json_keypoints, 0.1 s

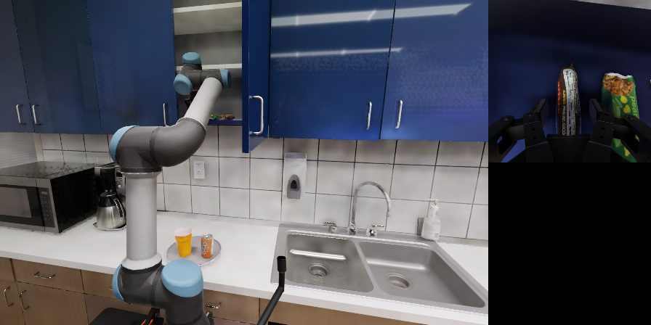R 601 164 675, 60 12 -79, 19 -98 0, 52. Camera -582 -308 681, 96 20 -20, 21 -98 0
{"arm": {"points": [528.6, 149.4, 769.6, 594.4, 198.9, 675.2, 608.0, 128.5, 675.0]}}

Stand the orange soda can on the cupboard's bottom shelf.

{"arm": {"points": [492.8, 142.8, 786.1, 558.2, 194.6, 691.7, 572.7, 119.7, 691.5]}}
